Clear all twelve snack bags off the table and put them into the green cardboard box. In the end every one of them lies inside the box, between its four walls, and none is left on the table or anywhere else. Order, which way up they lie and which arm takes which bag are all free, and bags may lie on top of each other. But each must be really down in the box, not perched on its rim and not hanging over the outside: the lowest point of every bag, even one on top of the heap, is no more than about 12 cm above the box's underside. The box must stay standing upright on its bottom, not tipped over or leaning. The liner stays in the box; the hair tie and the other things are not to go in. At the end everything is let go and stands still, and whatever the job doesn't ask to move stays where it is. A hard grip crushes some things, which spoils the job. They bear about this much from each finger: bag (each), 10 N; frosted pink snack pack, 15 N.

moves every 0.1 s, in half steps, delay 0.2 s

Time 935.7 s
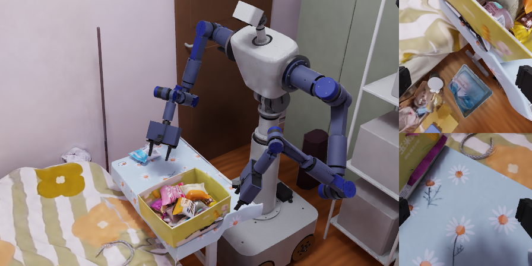C534 R448786634473582449412501548081e486774742 L532772543458591504511500599082e632758543

R442518623508520498500
R445522619508518498500
R451544607507516497500
R456568595507514497500e522522575
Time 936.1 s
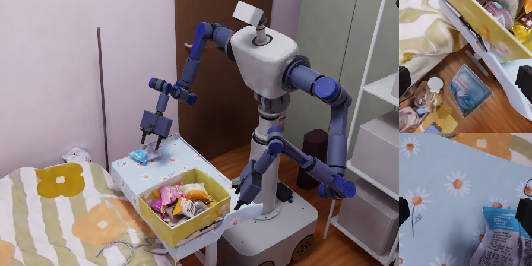C534 R436789660468585457420500560081e485778757 L532772543458591504511500599082e632758543

R472574560504508498500e530520556
R489570527
R498540511
R499512504
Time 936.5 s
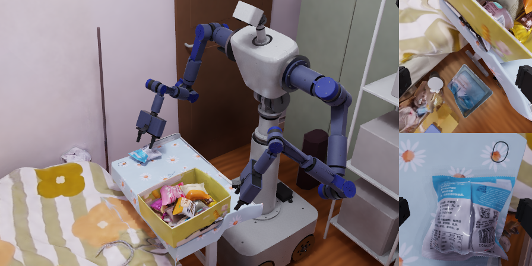C534 R429805674467587462424500565081e487782769 L532772543458591504511500599082e632758543

hold
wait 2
R497524501
R496550502
R499552502
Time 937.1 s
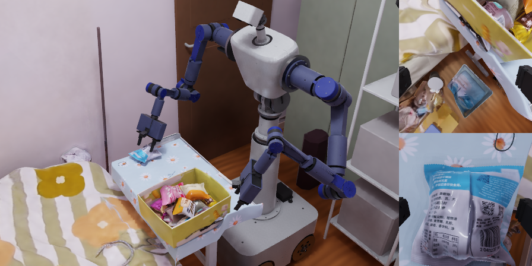C534 R429806674467586461424500565081e489783771 L532772543458591504511500599082e632758543

R500540500
R502522501
R502506501
hold
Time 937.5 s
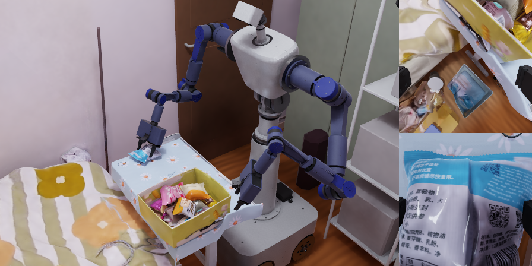C534 R429815674468587462424500565081e491783773 L532772543458591504511500599082e632758543

hold
R500498500500498500478
R500498500500498500478
R500498500500500500489
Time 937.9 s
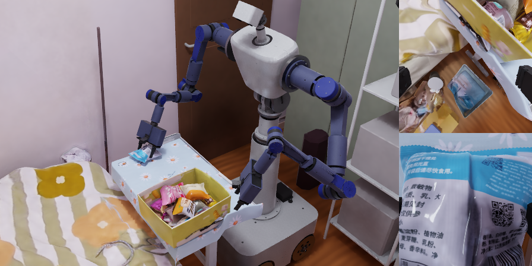C534 R429815674468587462424500565071e492784773 L532772543458591504511500599082e632758543

hold
R500482500
R500468500
R501442496500500500507
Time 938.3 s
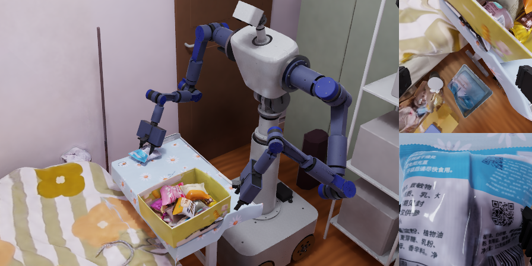C534 R429813675468587462423499564063e490783772 L532772543458591504511500599082e632758543

R503420492
R511430476
R518446462
R513470473
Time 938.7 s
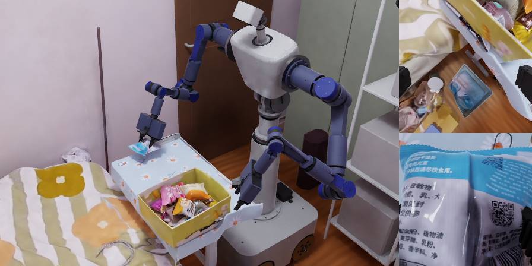C534 R430799671468587462424500565063e487781767 L532772543458591504511500599082e632758543

R503492492
hold
hold
R511474488500496500500
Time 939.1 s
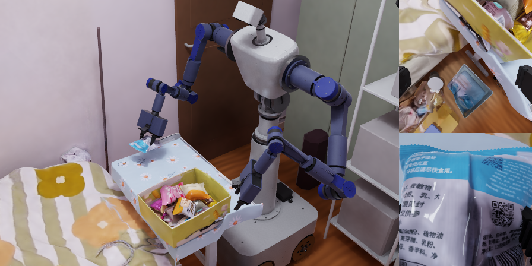C534 R432796668467586461423500564063e486780762 L532772543458591504511500599082e632758543

R519450474499492502500
R543448435496484502500
R568460406496478499500
R576468392496472499500
R578474391494468501500
